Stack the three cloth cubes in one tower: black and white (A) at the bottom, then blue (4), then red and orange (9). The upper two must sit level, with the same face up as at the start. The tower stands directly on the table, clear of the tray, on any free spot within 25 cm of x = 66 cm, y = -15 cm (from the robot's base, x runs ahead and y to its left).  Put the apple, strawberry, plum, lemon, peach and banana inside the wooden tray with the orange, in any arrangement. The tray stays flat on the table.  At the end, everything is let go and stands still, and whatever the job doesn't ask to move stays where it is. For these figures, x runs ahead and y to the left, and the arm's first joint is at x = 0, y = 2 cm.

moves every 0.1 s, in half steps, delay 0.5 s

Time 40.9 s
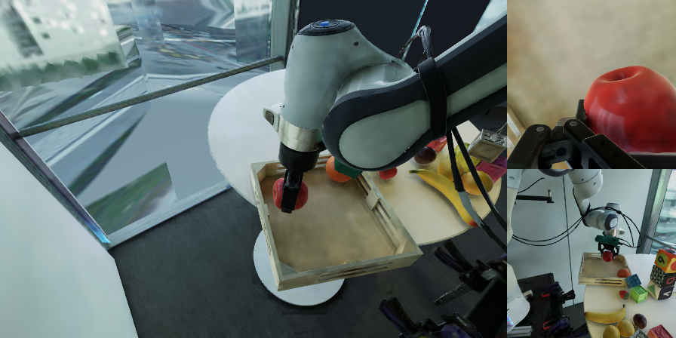C545 R522614335498600498475498403073e611481292

R509494495
R510492497
R510492499
R512492499
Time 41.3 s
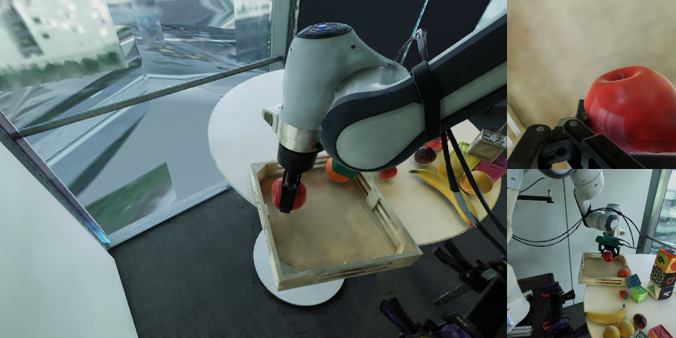C545 R521614336498600498475498403073e610482292

R510496497
R507498496
R505500495
R505502495
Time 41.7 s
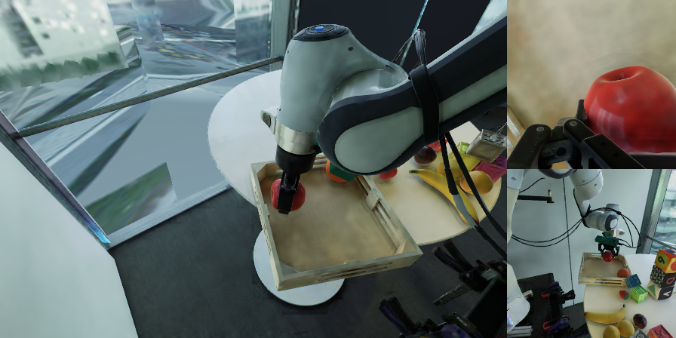C545 R521614335499600499473499404073e609482291

R503502495
hold
hold
hold
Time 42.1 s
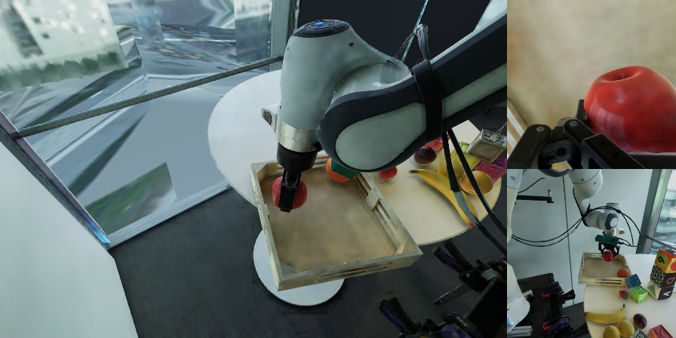C545 R522613336500600500473500404073e609481291

R498508501
R498516501
R498516501
R496514501
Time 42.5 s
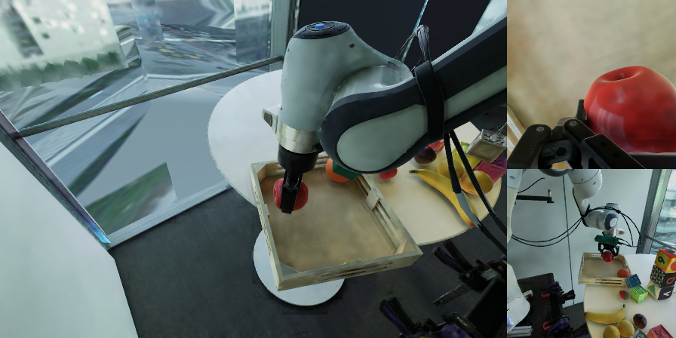C545 R522614335501600499473500404073e610481291

R492512502
R491510505
R490510503
R490510503
R490508503
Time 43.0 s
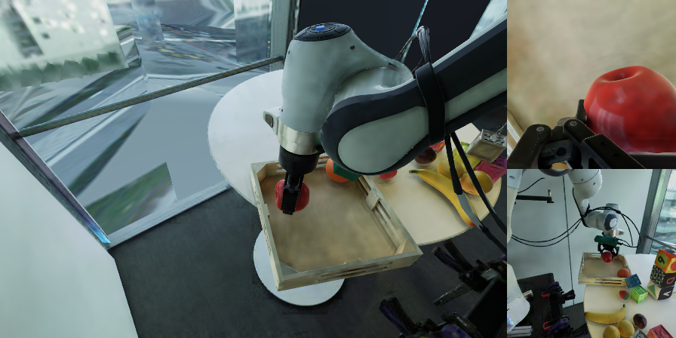C545 R523614335501600499473500404073e609481291

R492506502
R495502504
R497500503
R497498505
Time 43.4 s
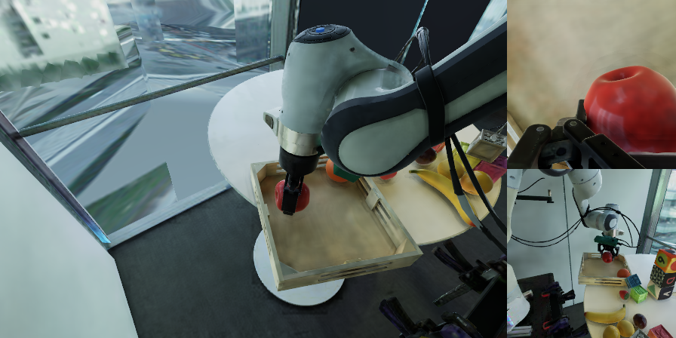C545 R523615335501600500473500404073e609481291

R497498503
R499498502
hold
hold
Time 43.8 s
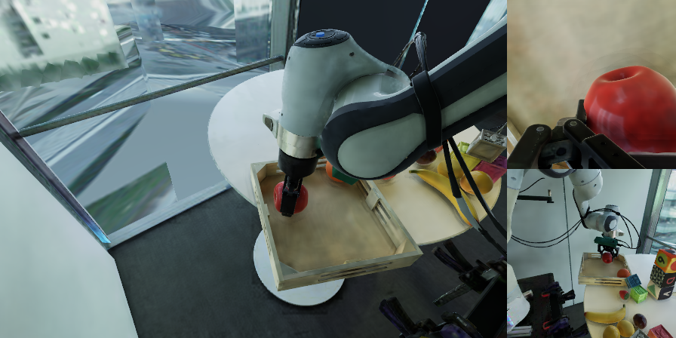C545 R523616335500600499473499404073e609482291

hold
hold
R500508500
R500514500
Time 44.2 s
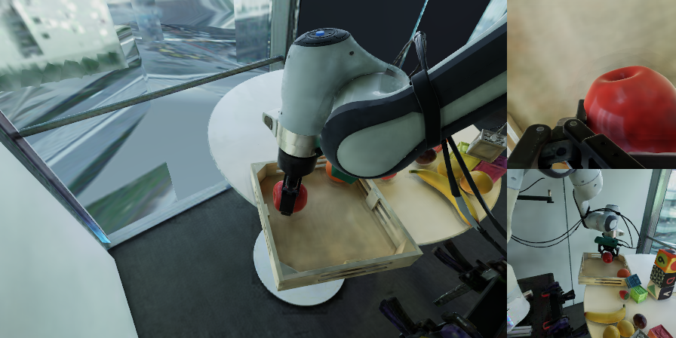C545 R522616335500600500473500404073e609482292

R500512500500500500514
R500510500500500500514
R498504501500500500514
R498500501501500502508
R500484500
R501470498
R516440498500504500500
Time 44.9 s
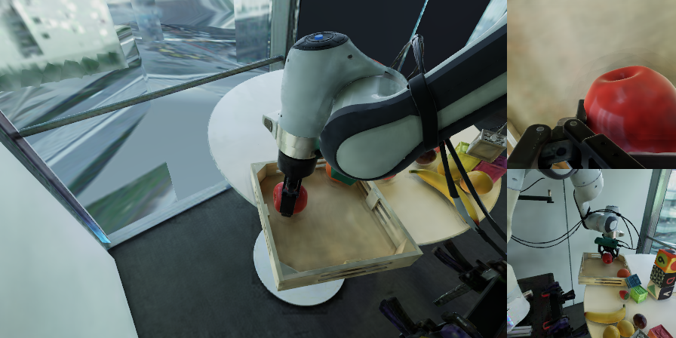C545 R523617335500600499474499404079e609483292

R534410495500510500500
R588398494499526498500
R643400491499542496500
R689418486498552494500
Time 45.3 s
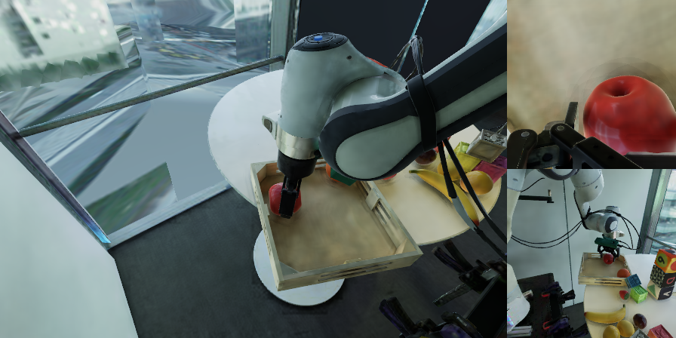C545 R522617336500600500473500404087e610482291

R714436479498560494500
R721452475500562494475
R718464471503564495475
R715472474503564497478
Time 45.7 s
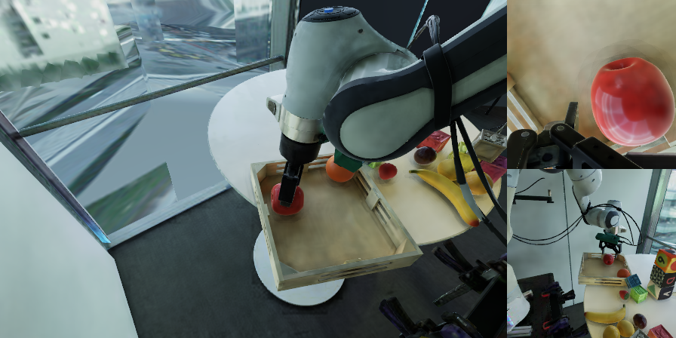C545 R529605339497600499461498408087e615475284

R714478477505566496489
R710484480506566498500
R709488482506566498500
R705496481506566498500
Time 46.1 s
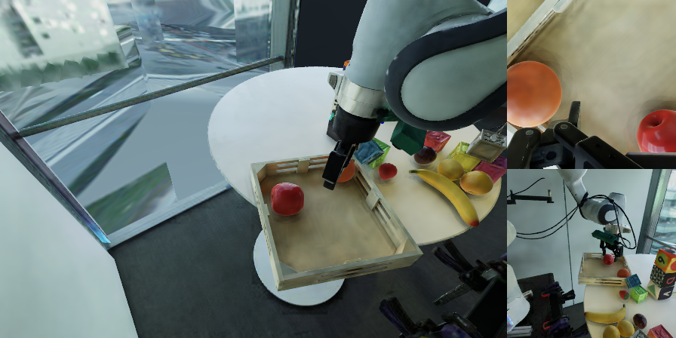C545 R553599339499600497437497422073e623467272

R700500481504566499500
R690510481504564499500
R682518482504562499500
R651530482504554501500
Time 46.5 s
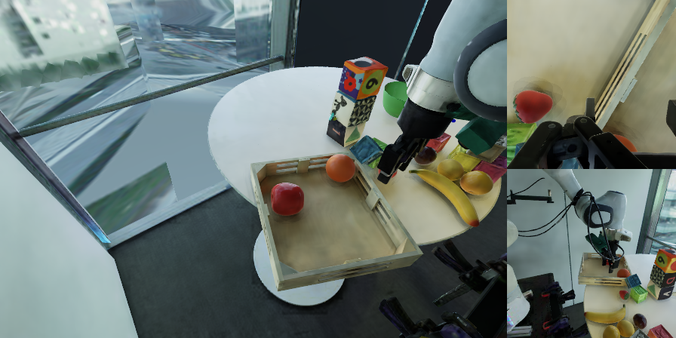C545 R583597339500600498416498446062e628462257

R626540483502546501500
R578544482502530499500
R543546484502518499500
R517536487500510500500
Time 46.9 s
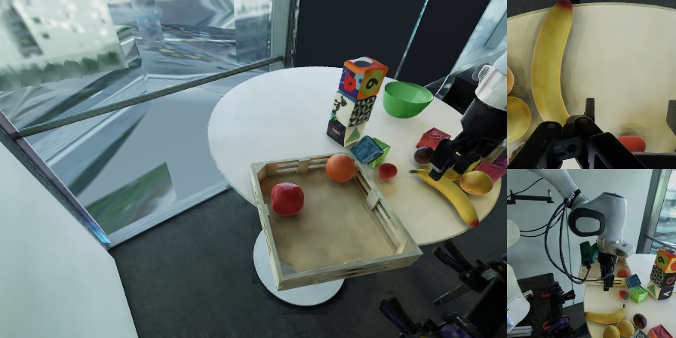C545 R611598340500600498403500475062e631461250

R509524489
R510514491
R510508491
R510506493
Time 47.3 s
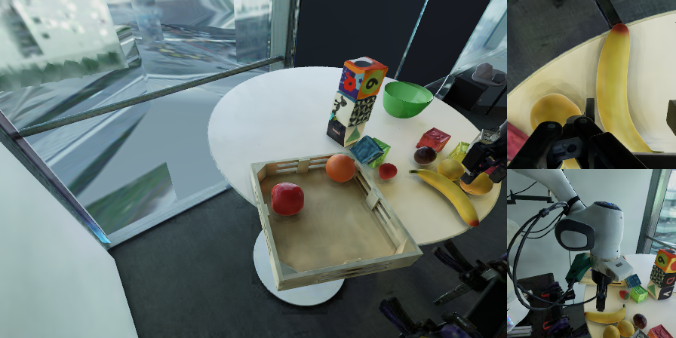C545 R626603339499600500400499493062e633461250

R510506493
R510506491
R506504492
R503502495
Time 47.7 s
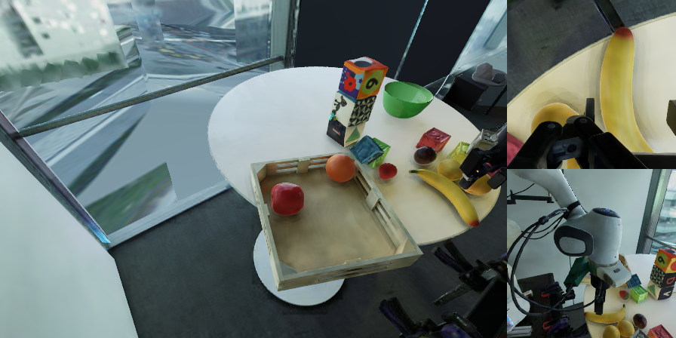C545 R626606338499600499400499495062e633461253

hold
hold
hold
hold
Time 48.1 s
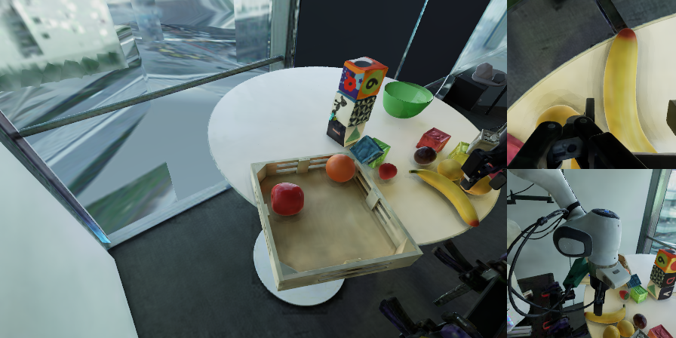C545 R627606338499600499400499496062e633461253

hold
hold
R501512502
R501524504502498499500
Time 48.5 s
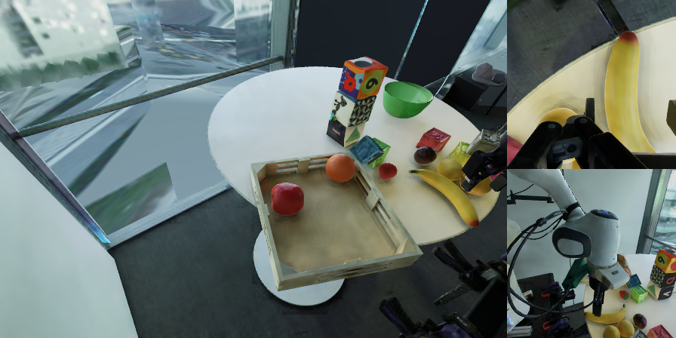C545 R627607338499600499400499496062e633461253

R500548506
R498568507
R495582505
R495588505
R495578504
R495566505
R498544509
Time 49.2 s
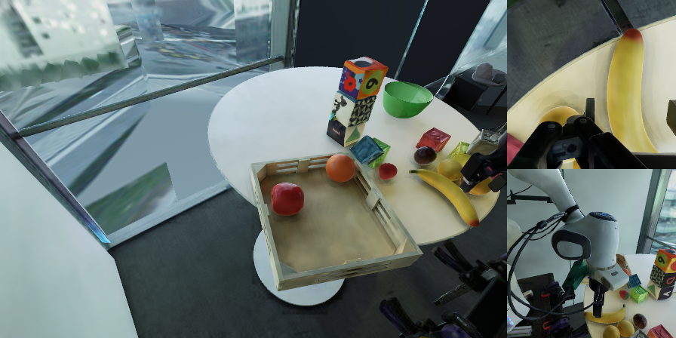C545 R628610338501600502400501494062e634461257

R499526513
R501512512498500501460
R501506512498500501460
R503504510498500501460
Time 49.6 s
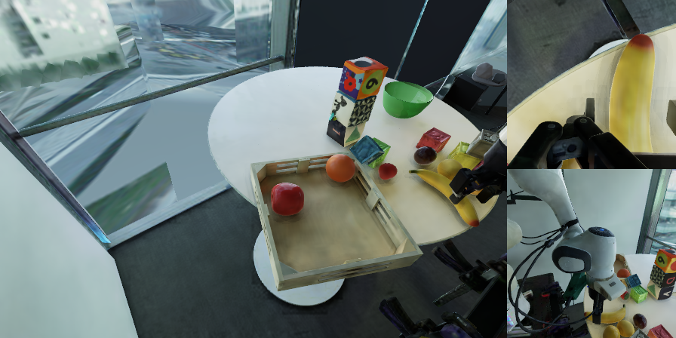C545 R627620337500600501400501494062e637464268

R502504508498502501460
R502504506498500501462
R501504504496500501466
R500488500496500501468
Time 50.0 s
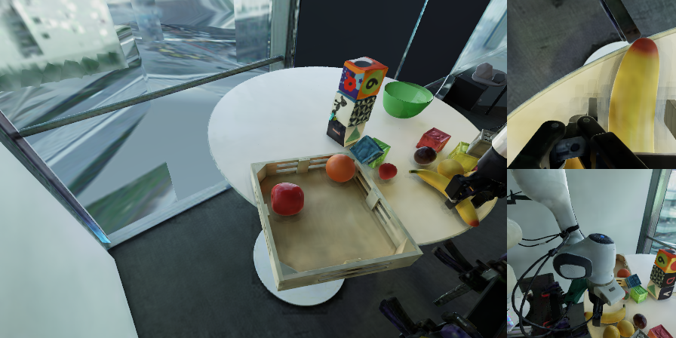C545 R627623338500600501400500494043e638465272

R501470496496500499468
R488434489496496499468
R475400484498490499490
R434378473499478498490
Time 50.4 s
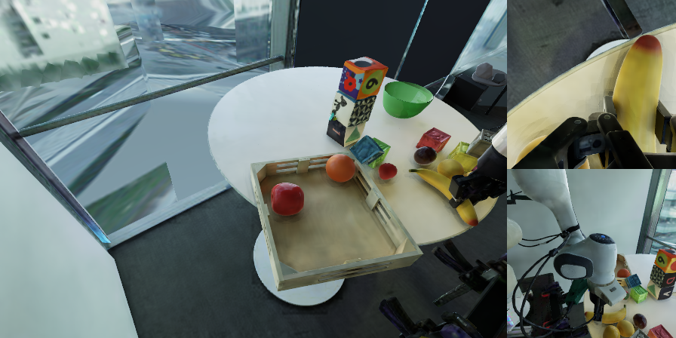C545 R627623339500600501400500494032e638465272

R399372458501466498490
R366388445501458498490
R350408434502452499490
R345436430500450500490
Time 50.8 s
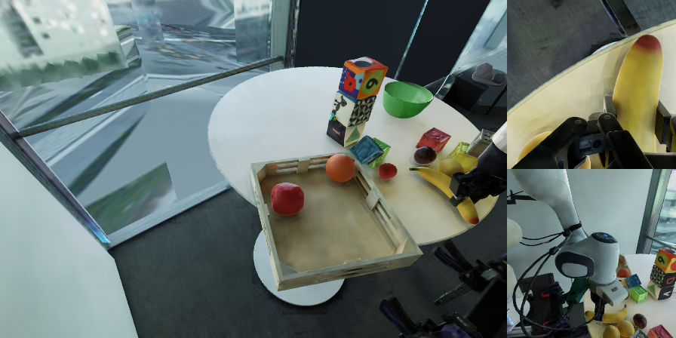C545 R626619339499600499400499495032e636464267

R347456429498448501490
R346474433498448501490
R341486439496448501490
R342500443496450501490
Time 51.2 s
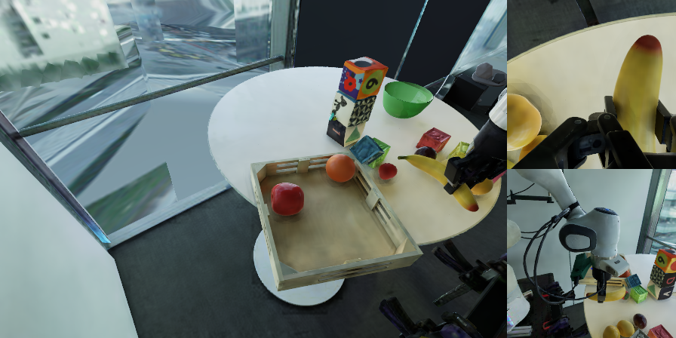C545 R605603335500600501403500474032e630461250

R343514445494450502490
R360536452494456500490
R373554461494460500490
R406574477494474502490
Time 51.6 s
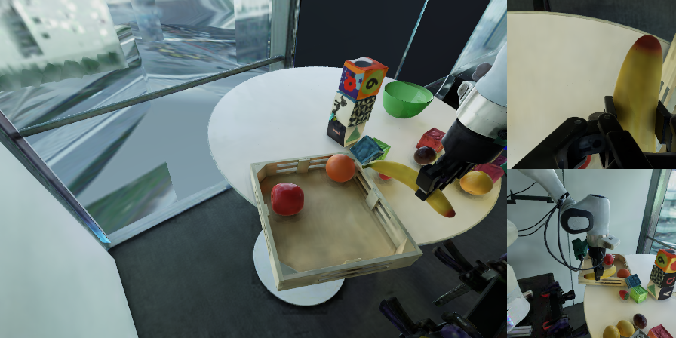C545 R585599327500600502412502453032e628461244

R432588486495484504490
R459588493493492504490
R474580495493496504490
R483560499
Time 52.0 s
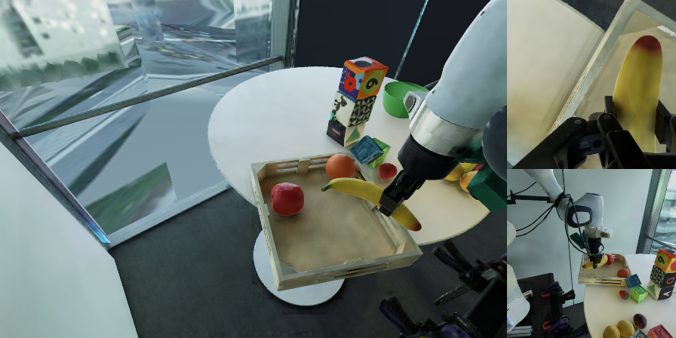C545 R563603318501600503427503432032e624462252

R485544500
R485524500
R485510500
R487500499
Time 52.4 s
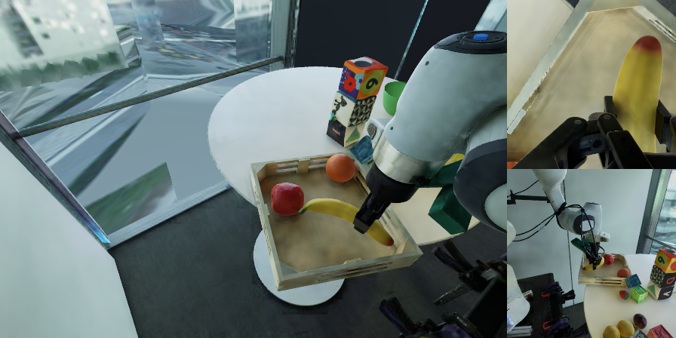C545 R558613317501600501431501428032e622465265

R489496499
R494496500
R496496499
R496496499
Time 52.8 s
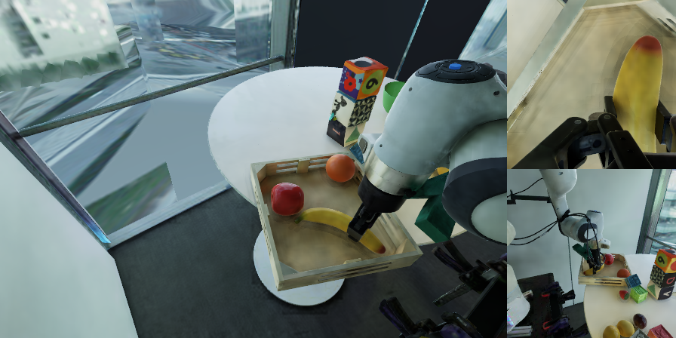C545 R557619317500600499431499428032e621467273

hold
hold
hold
hold
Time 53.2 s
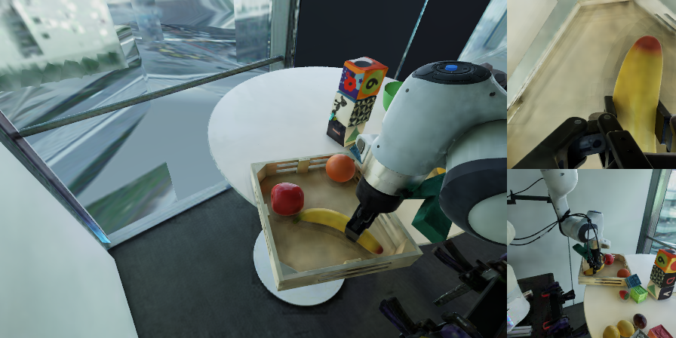C545 R556619317500600499431499428032e620468274

hold
hold
hold
hold
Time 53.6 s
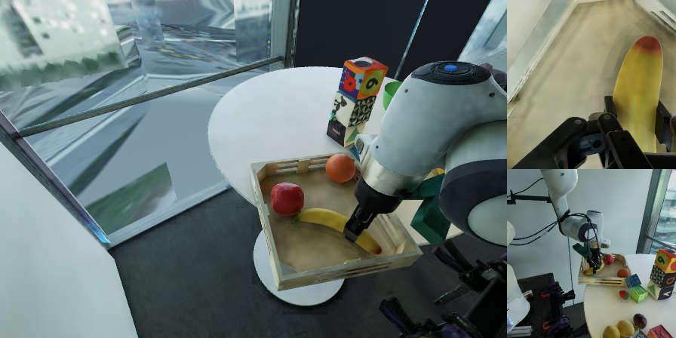C545 R556619317500600499431499428032e620468273

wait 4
R503502497
R503502497
R503502497
R503502497
R503502497
hold
hold
R500506500
R500514500
R500514500502500499515
R498512501500502500515
R494510500499502502515
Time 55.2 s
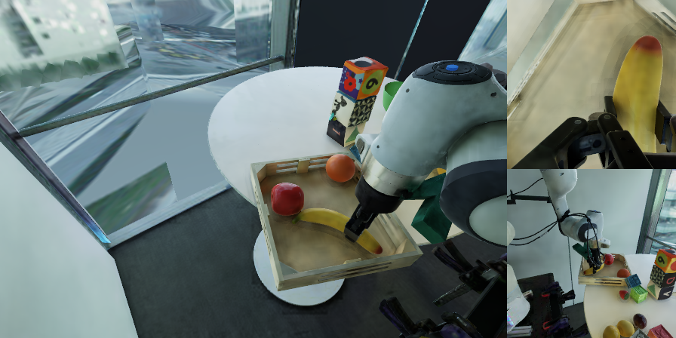C545 R556619317500600499431499428032e620468273

R492508500499500502508
R494494500
R497480497
R502450499499502502500
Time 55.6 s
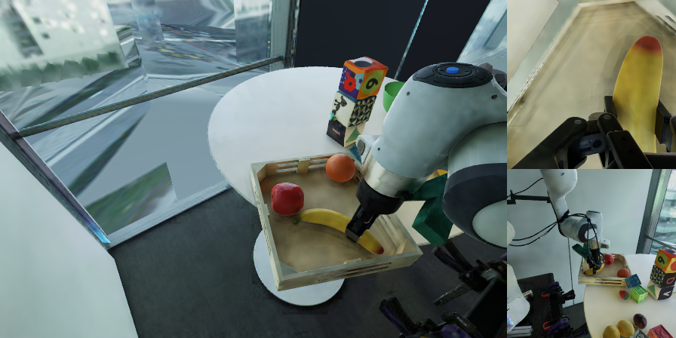C545 R557619317501600500431501428039e620468273

R509420502
R555400520502512499500
R599390532503522497500
R640402546507532496500
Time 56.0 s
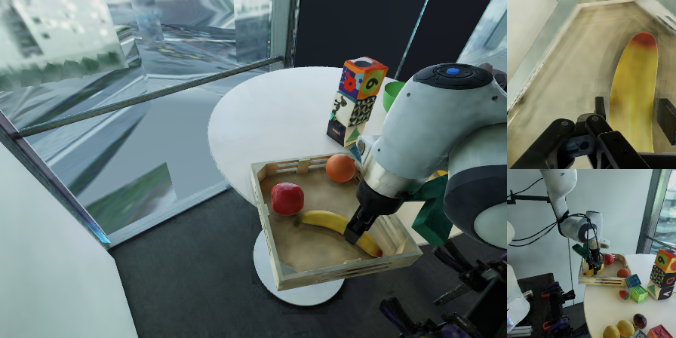C545 R557619317500600500431501428047e620467271

R662418550508538498500
R674440550508542498539
R676456548506542500539
R673472547504544501535
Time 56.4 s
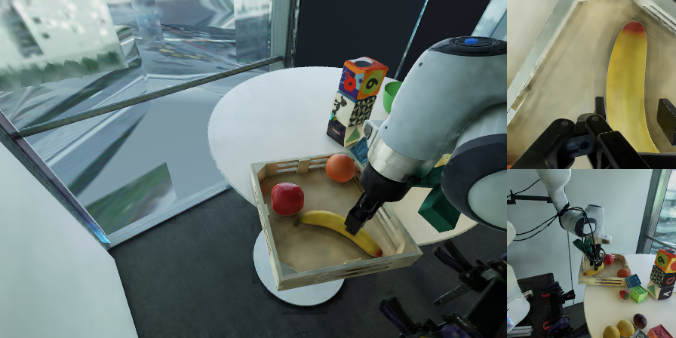C545 R559609320497600500426498433047e623464262

R669480546502544501526
R664490549503544503516
R660496552503544503507
R659504557505544505500
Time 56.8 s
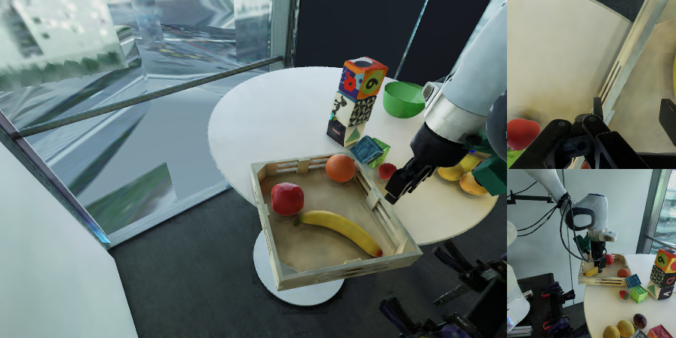C545 R582598330498600506413502451060e627461246

R661512560507544502500
R656524560507542502500
R647538558505540503500
R618554550503534503500
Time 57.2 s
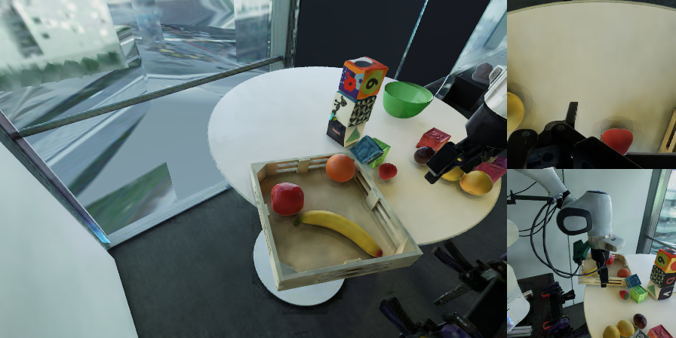C545 R607596338499600509403502474086e630461241

R594564544501528504500
R552564535499518502500
R525560528497510503500
R507544523
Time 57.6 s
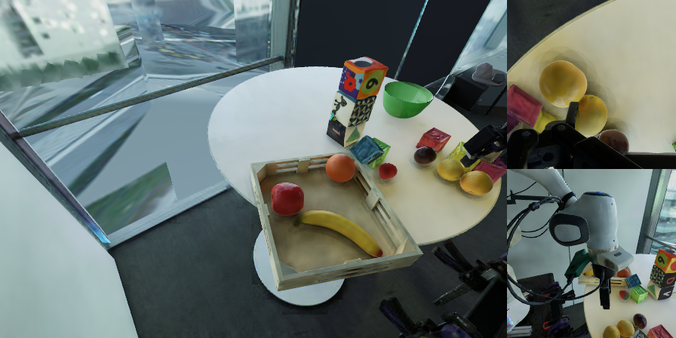C545 R631596346501599515400501497086e632461245

R502528520
R503516518
R504510515
R504508513
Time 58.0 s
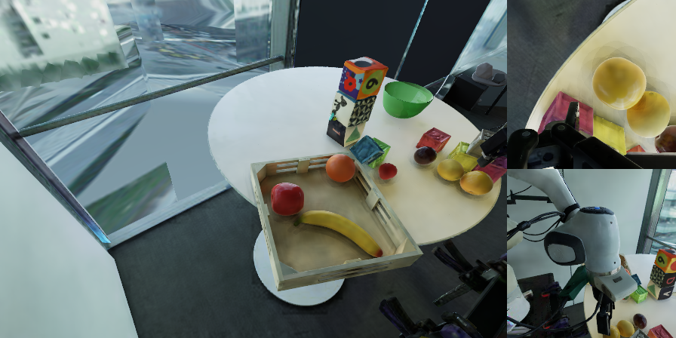C545 R643603350502599516400501509086e636461254

R505508511
R503508512
R502508508
R499506504
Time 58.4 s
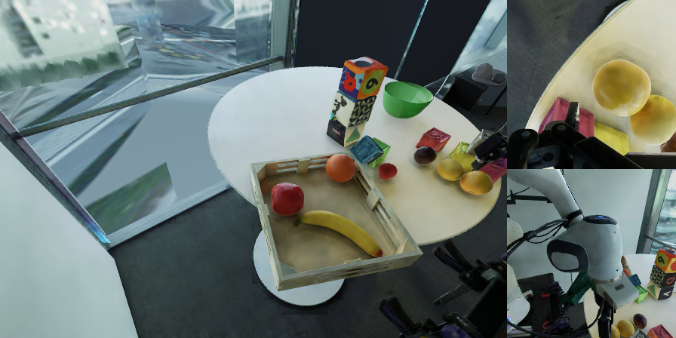C545 R643606351501599515400500509086e637461259

R496504501
hold
hold
R499496498
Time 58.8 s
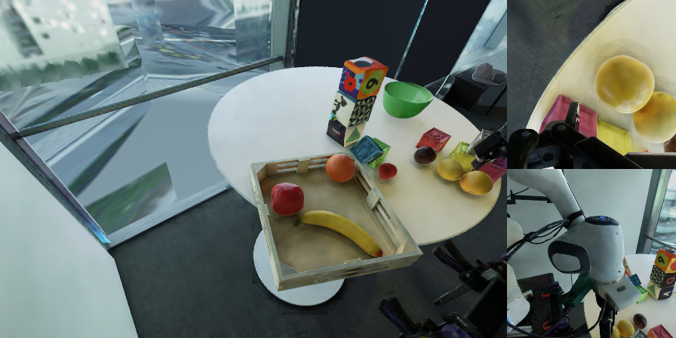C545 R644606352501599515400500510086e638462260

R501496498
R501496498
R501496498
R501496498
